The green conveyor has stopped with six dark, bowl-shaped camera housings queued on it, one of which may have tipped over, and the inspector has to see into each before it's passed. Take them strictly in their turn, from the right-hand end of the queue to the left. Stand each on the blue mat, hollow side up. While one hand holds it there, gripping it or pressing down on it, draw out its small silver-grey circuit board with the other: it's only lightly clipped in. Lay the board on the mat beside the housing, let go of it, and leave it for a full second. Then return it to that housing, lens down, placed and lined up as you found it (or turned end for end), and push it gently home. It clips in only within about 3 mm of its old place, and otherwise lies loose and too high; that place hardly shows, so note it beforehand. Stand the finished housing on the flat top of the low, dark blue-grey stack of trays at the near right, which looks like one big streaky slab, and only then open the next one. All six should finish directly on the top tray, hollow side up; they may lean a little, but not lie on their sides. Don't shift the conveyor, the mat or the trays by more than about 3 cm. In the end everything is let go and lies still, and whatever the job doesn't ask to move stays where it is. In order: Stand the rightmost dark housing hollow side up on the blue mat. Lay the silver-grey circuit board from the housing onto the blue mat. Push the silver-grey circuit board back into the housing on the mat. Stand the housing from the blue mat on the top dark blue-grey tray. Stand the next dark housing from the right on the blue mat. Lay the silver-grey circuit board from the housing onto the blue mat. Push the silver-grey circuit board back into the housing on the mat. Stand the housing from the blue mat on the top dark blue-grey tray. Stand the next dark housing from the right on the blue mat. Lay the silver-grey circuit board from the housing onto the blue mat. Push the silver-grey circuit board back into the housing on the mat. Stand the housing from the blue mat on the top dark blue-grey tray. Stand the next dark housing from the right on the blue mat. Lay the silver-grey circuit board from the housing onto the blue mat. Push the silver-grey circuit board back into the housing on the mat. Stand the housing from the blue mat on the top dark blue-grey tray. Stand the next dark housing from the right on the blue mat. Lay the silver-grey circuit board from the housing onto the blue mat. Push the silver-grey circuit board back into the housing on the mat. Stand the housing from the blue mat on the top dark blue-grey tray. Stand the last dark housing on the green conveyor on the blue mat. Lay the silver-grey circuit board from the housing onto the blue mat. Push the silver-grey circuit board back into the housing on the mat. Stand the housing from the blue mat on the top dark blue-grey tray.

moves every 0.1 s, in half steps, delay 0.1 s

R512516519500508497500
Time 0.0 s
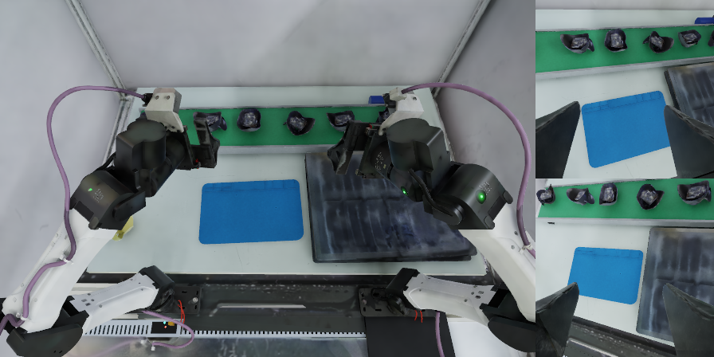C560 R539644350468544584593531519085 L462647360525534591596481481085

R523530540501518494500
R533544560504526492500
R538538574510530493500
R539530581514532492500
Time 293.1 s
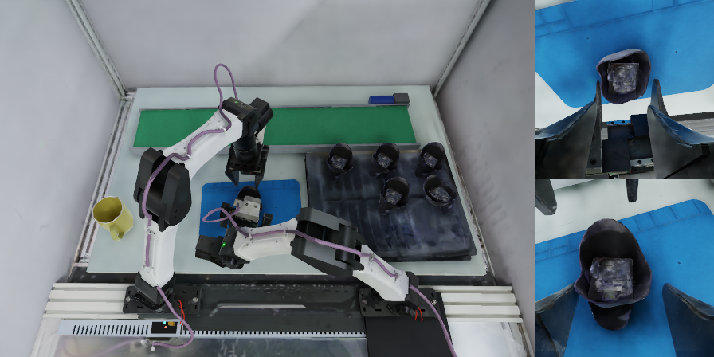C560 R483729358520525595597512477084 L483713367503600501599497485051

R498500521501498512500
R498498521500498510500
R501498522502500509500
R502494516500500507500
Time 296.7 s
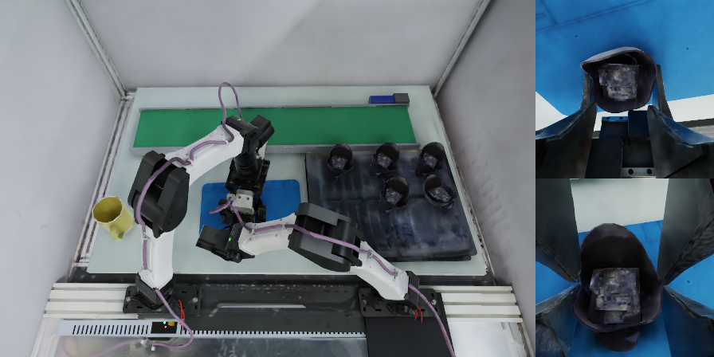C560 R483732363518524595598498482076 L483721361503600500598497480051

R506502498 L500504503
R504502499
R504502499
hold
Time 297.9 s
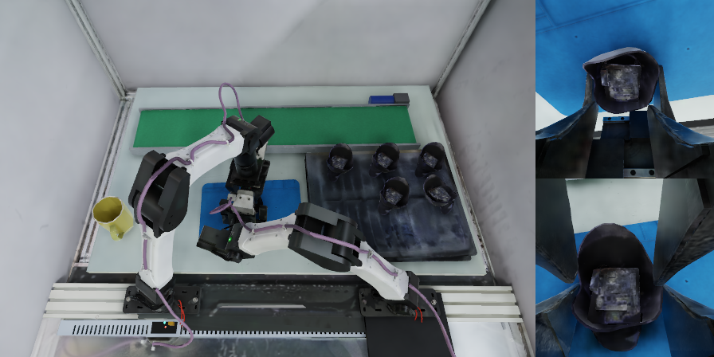C560 R483732363519524595598498481076 L483721361503600500598497480051

R502508499
R502508499
R502508499
R502508499
R502508499
R502508499
R502508499
R502508499
R502506499
R502506499
R502508499
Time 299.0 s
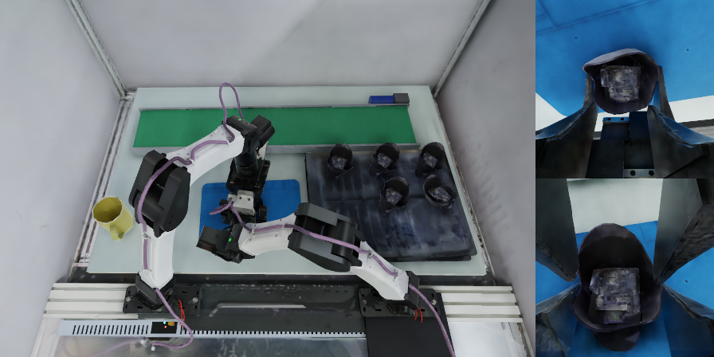C560 R483733363519523596598498481076 L483721361503600500598497480051

R499506498
R499506498 L500508500502500496500
R499506498 L500516500504500495500
R499506498 L500522500504500492500
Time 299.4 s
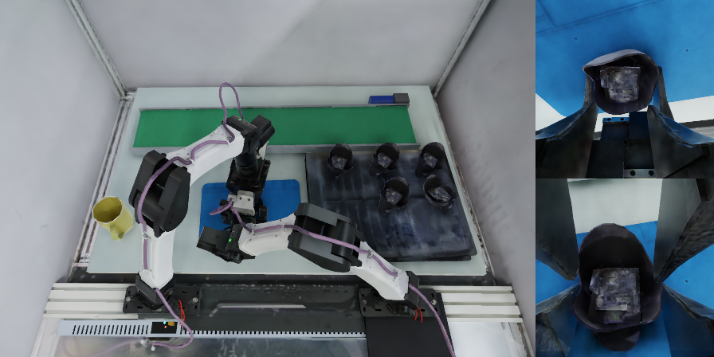C560 R483733363519523596598499481076 L483722362503600501598497480051

R499506498 L498522497502500493500
R499506498 L499514498504500492500
R499506498 L500510500502500493500
R499506498 L498510497499500496500
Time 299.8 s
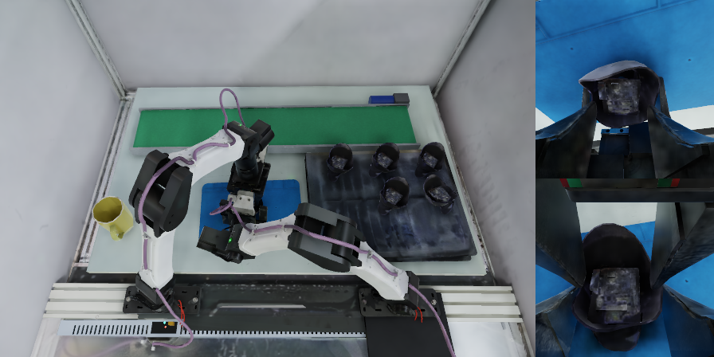C560 R483733363519523596598499481076 L483726362504600502598496480051

R499506498 L496504495
R499506498 L495504494
R499506498 L494504492
R499506498 L493504490
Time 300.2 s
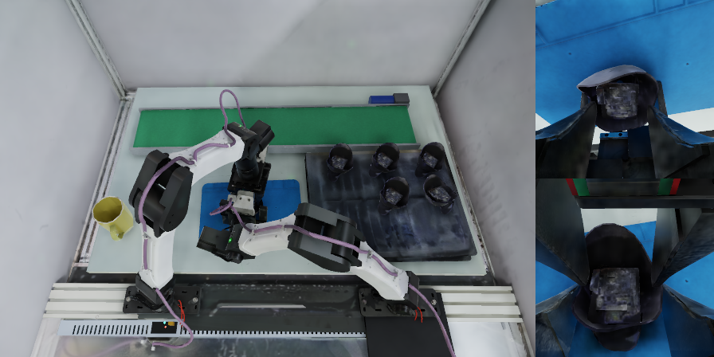C560 R483733363519522596598499481076 L484727362505600503598496480051

R499504498 L493504490
R499504498 L493502490
R499504498 L494500492
R499504498 L496496495
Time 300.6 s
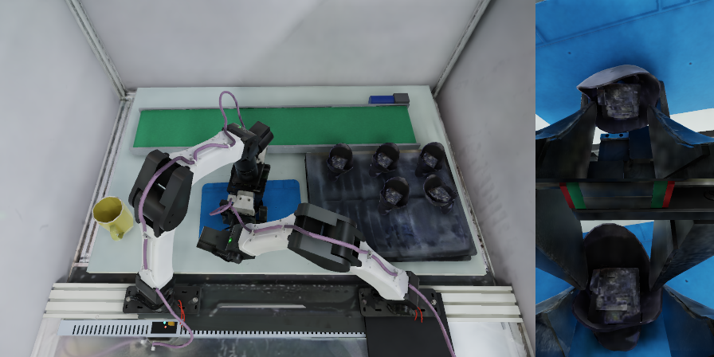C560 R483733363519522596598499481076 L483728361505600501598495480051

L499496498
L500494500
L501492502
L501492502
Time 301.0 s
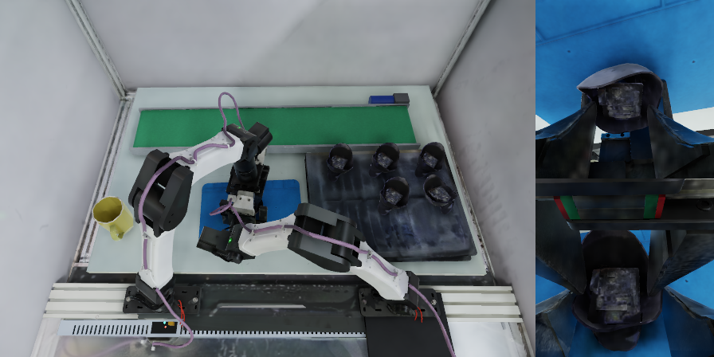C560 R483733363519522596598499481076 L483728361505600500598495480051

L501494502
L501496502
hold
hold
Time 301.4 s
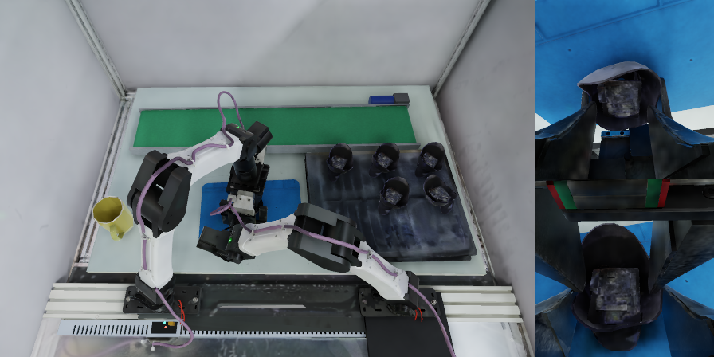C560 R483733363519522596598499481076 L483727361506600501598494480051

hold
L500504500
L499510498498500501500
L500514497496500501500
L499520496494500502500
L501526494492500503500
L500532493491500504500
L500530493491500504500
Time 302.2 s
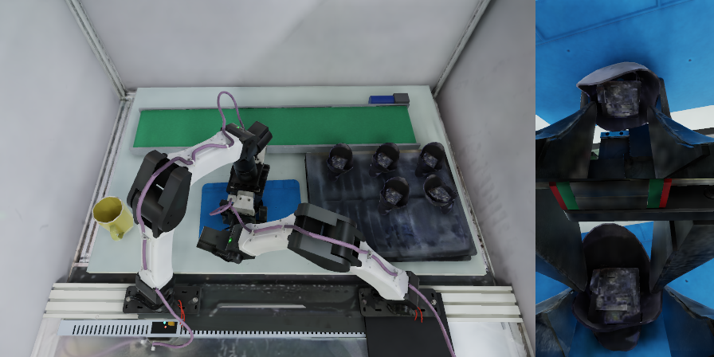C560 R483733363519522596598499481076 L483727361507600501598494480051

L498530494491500504500
L498526494492500503494
L499524496492500503494
L498524494492500503495
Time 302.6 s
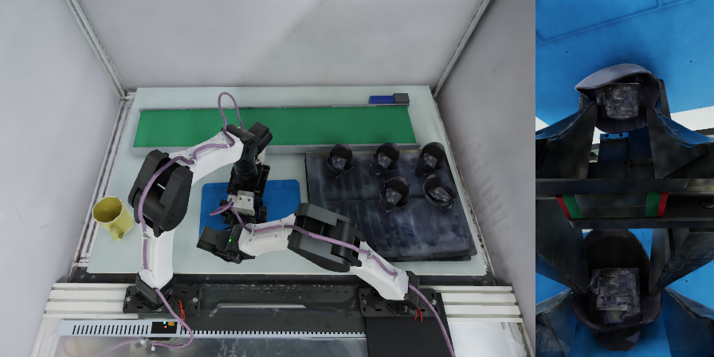C560 R483733363519522596598499481076 L483728361506600500598494480048

L496524495492500503500
L498520497495500504500
L498520497495500504500
L496518495496500505500
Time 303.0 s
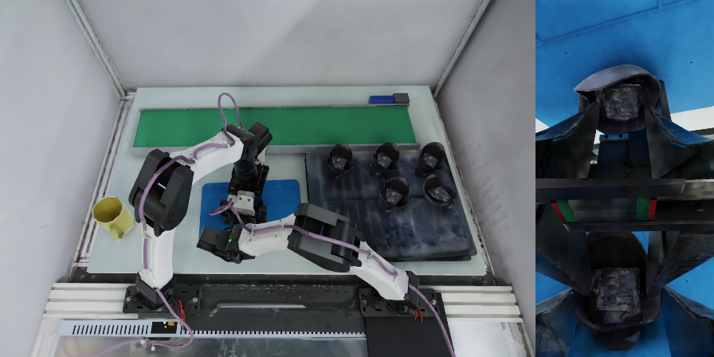C560 R483733363519522596598499481076 L483728361507600499598493480046

L495520496496502505500
L495518496496500505484
L495518496496500505484
L498518497496500505488
L501518494496500505492
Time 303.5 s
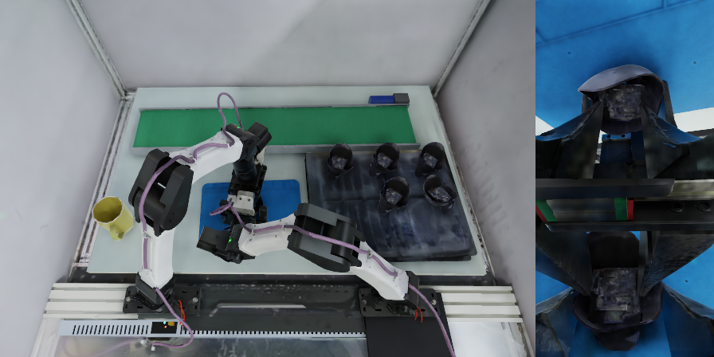C560 R483733363519522596598499481076 L483728361506600499598494480038

L501518494495500504492
L499518496496500505492
L499508498
L500500500
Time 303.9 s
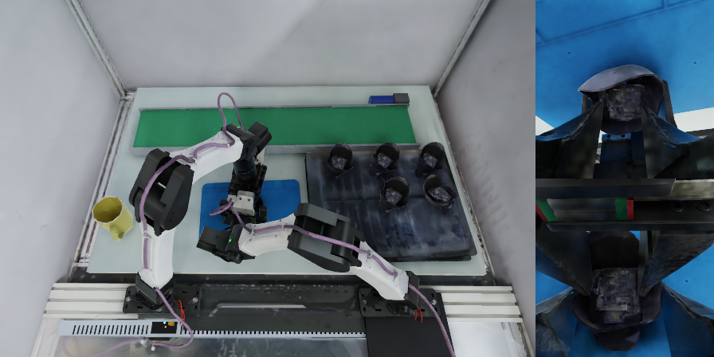C560 R483733363519522596598499481076 L483729361506600499598494480038

L496482505500500503490
L496466508502500503490
L510440517511500504494
L522418529519500508500
